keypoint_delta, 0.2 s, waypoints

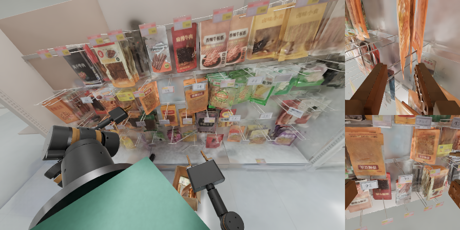R 32 557 340, -26 -5 96, -97 1 -26, 72. L -400 461 734, 75 -9 66, -66 -1 75, 20. Base. Head 49 43. Camera 1356, -10 62 78, 99 16 0

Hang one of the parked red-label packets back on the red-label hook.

L513498505494498505501498499 B500500500 E500500
